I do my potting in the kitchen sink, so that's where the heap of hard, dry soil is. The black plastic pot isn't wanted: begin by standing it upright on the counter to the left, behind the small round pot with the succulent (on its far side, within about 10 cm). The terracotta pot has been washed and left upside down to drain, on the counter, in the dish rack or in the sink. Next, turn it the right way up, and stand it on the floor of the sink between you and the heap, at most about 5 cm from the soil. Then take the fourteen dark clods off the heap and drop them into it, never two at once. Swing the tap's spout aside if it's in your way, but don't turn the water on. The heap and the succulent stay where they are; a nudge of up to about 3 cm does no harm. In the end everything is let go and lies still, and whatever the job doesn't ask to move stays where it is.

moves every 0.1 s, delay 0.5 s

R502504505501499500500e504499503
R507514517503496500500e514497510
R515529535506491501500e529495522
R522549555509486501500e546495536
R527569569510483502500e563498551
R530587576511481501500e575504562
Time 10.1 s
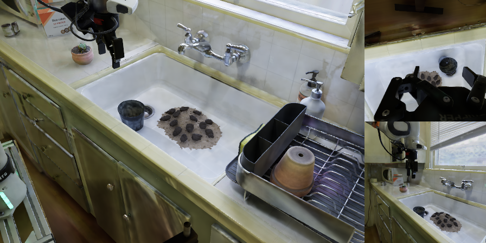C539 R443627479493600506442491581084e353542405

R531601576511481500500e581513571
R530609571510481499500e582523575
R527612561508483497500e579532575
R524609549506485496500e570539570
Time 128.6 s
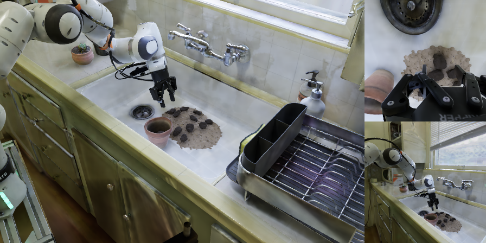C539 R485717547523594476563504577057e404597480

R508513504502497500500
R508513504503497500500
R507511505503497500500
R506509505503497500500
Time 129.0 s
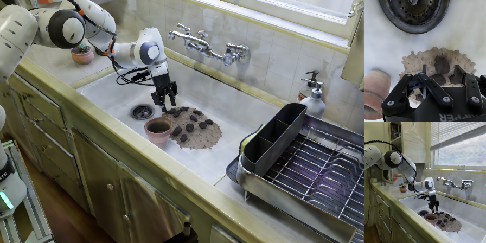C539 R486722546523594475561506579057e405601481

R505507506503498500500
R505505506503498500500
R505504507503498500500
R504503506503498500500
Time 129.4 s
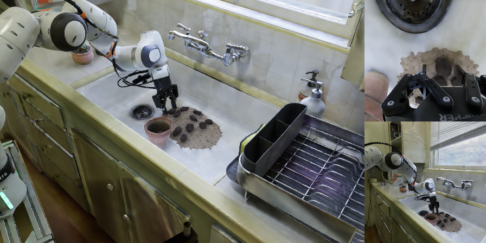C539 R487725545523594475561506579057e406603481

R504503506503498500460
R503502504502498500460
R503502502501498499460
R502501501500498499460
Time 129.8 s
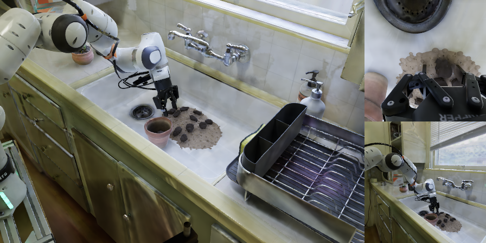C539 R487726545523594475561506579057e407604481

R501501501500499499463
R502502501500499499467
R502502501500499499467
R502502501500499499467
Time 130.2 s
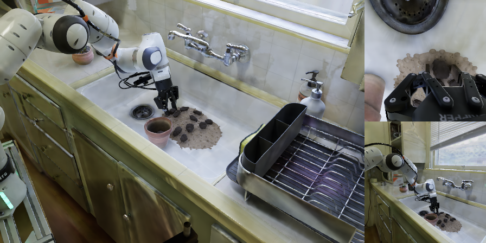C539 R488726546523595477560505580037e408604481

R502502501
R502502500
R502502500
R502502500
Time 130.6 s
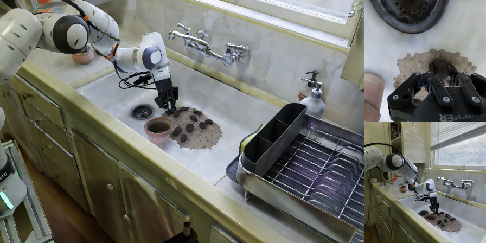C539 R488726546523594477559505580033e408604481

R502502500
R502502500
R502502500
R498487504
R494471508
R491459492
R487449473
R482444455
R478442441
R477455449498502502490
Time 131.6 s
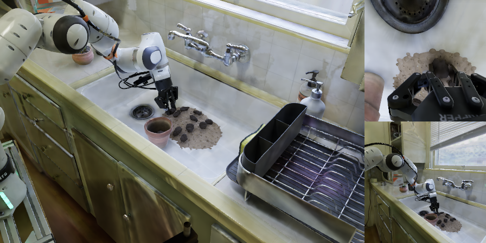C539 R489725547524594478558504581033e407602480

R474456446498501503490
R473455443498501503490
R473452437
R473447434
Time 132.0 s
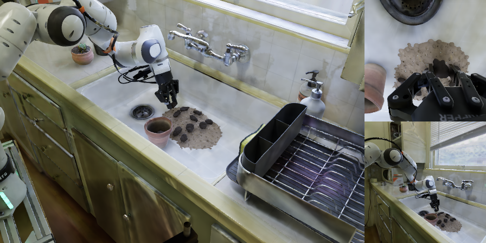C539 R489716545526594479558502581033e406595478

R474458447
R473473447
R472488446
R474498444
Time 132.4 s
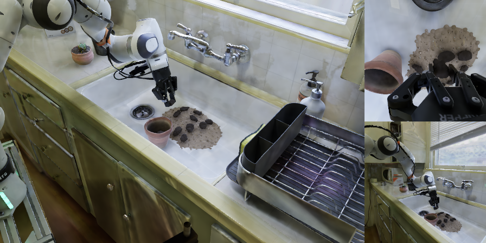C539 R488705533526594479559502581033e403580472

R477499453
R478497458
R480494463
R481493465
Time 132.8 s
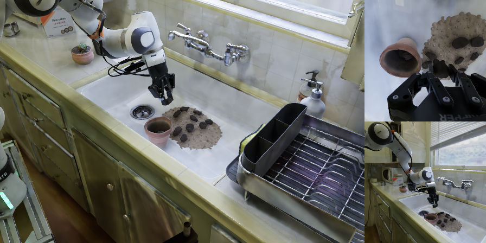C539 R485696521525594478559503581033e400569464

R482492467
R483492470
R484492473
R484492475
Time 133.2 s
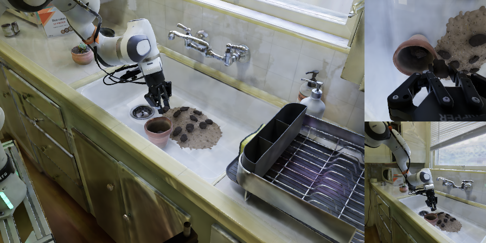C539 R482698511525594478558503581033e399565460

R485492476
R485492476
R486492478
R487492480500502501515
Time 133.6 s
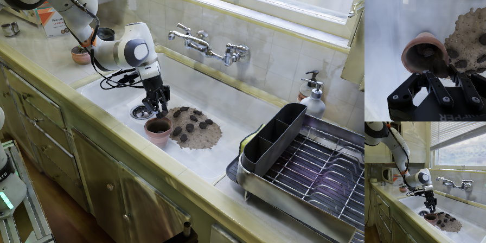C539 R481699505525594478558504581033e398562458

R487491483500502501515
R488491485500502501515
R488491486500502501510
R489491486
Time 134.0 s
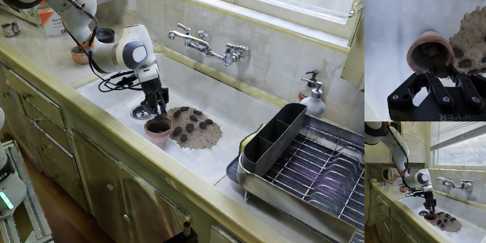C539 R480699502525594478558504582033e397561457

R489491486
R490491487
R491493491
R494496495
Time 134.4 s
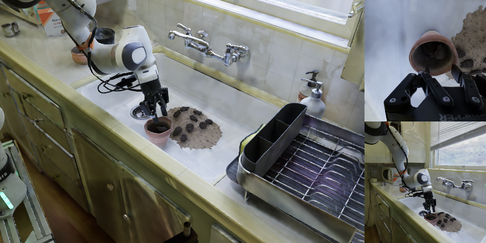C539 R480700501525594479557503582047e397561456

R496499499
hold
R501502501
R502502501
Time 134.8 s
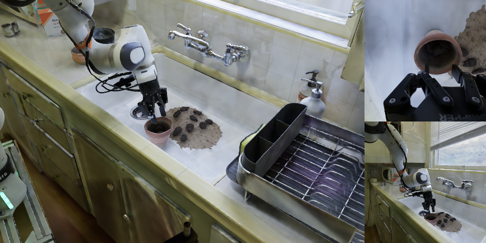C539 R478698498524595479558504581048e396559454

R502502501
R502502500
R502502500
R502502501
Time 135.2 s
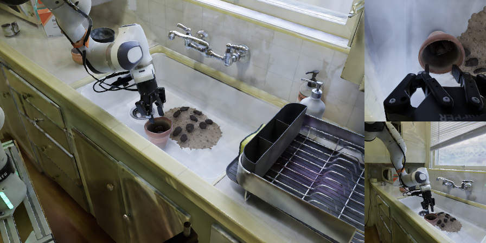C539 R476697497524595479559503581048e395557453

R503502501
R503501502
R503501502
R503500502
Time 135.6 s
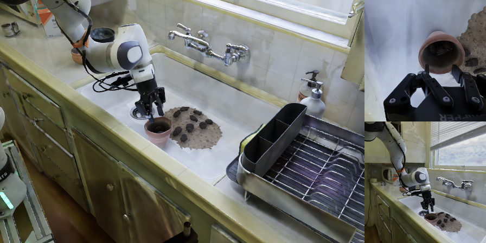C539 R476697497524595478559504581048e395557453

R502500502
hold
hold
hold
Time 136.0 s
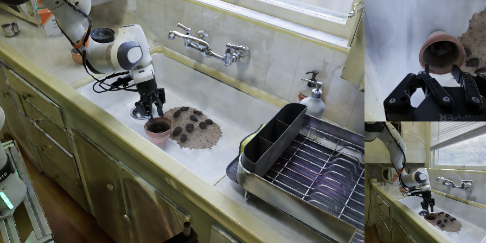C539 R476697497524595478559504581048e395558453

hold
hold
R503501502501503500500e502502501
R512503508506509501500e509507503
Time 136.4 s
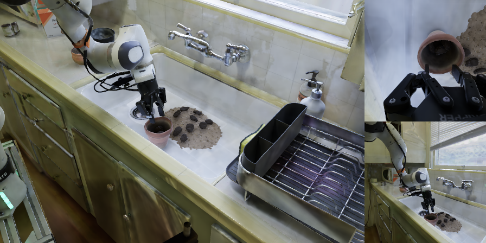C539 R477697498524595478559504581048e395558454

R526506517512518502500e519514505
R541511526519527504500e531522506
R555514532524534505500e542530505
R564517534527537505500e548535502
R566517533528536505500e549537499
R560515528526532504500e544534496
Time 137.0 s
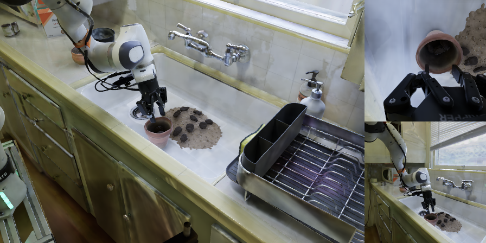C539 R479697499522595480565501576048e398560454

R546511522520524503500e534527496
R529507516513515501500e521518496
R516503513509508500500
R508501511506504500500
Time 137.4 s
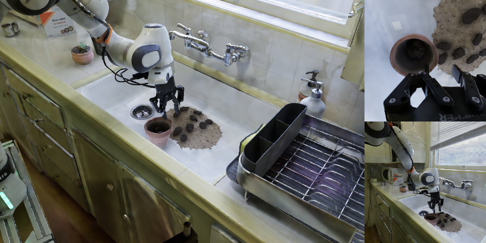C539 R492699505514599493585492552048e405565455

R505499509505503500500
R506499506505503499500
R506499504504502500500
R505500501503502499500
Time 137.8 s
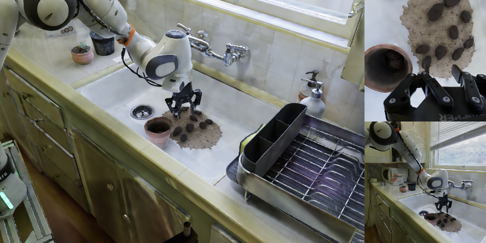C539 R504702509510599506595488530048e414572454

R504500500
R502501500
hold
hold
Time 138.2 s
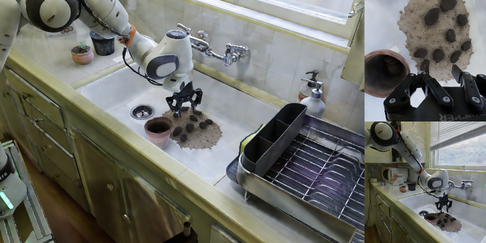C539 R505702511510599509595488528048e415573455

hold
hold
hold
hold
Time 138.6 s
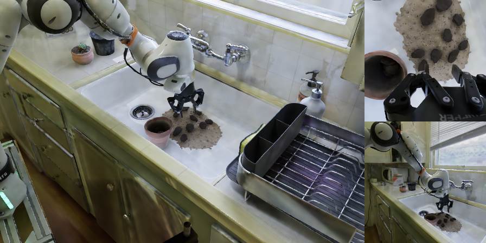C539 R506702512511599511596486526048e415573454

R501513502
R503528504
R505538507
R507541508
R509537509
R509524508
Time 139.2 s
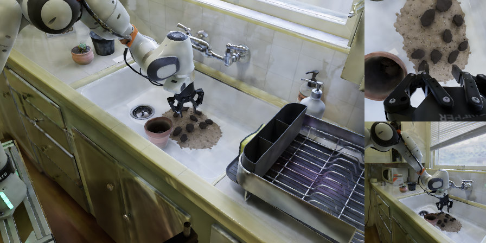C539 R506703512511599511596486526048e416574454

R508517507
R507513506
R506512505
R506512504
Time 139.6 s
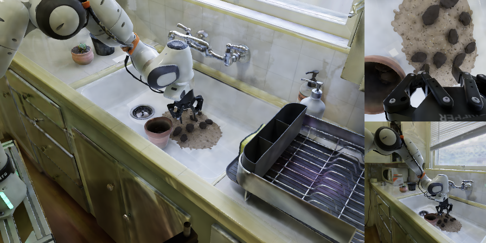C539 R506714513511599510595487526048e419579457

R505512504
R505512504
R505511504
R504508504
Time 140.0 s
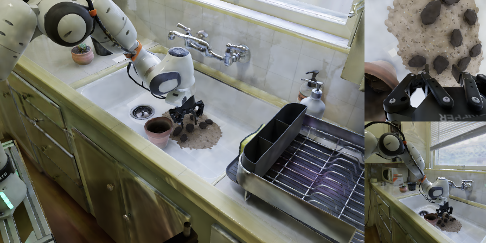C539 R507718514511599510595486527048e421584458

R504506503
R504504503
R503502503
R503502502
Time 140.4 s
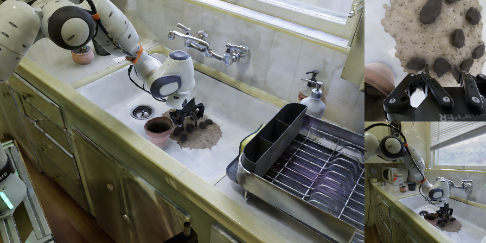C539 R507722514511599510595486526048e422586459

R502501502
R502501502501499501460
R502501501501499501460
R501501500500500501460
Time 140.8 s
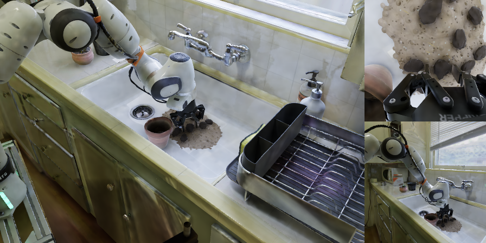C539 R508723514512599510595486526048e422588460

R499502499500500501464
R498503499499500501466
R498503498499500501466
R498503498499500501466
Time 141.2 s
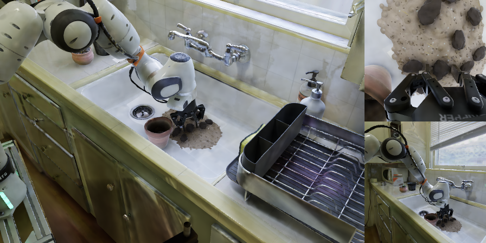C539 R508723515512599511595486527041e423588459

R498503498
R498503498
R498503498
R498503498
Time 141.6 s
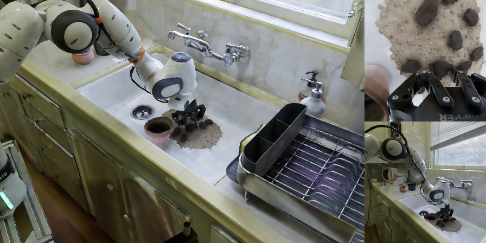C539 R509723515512599512595486527034e423588459

R498503498
R498503498
R498503498
R498503498
R496487497
R495471495
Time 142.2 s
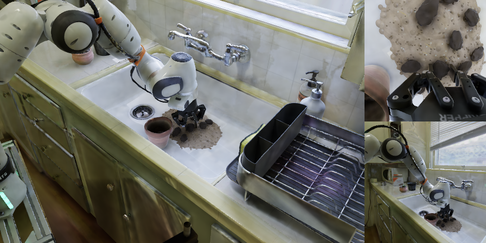C539 R509723515511599511595486527034e423588459

R486449490
R478428486
R478433486
R470426482
R465423478
R469439480
R462458476
R456477472
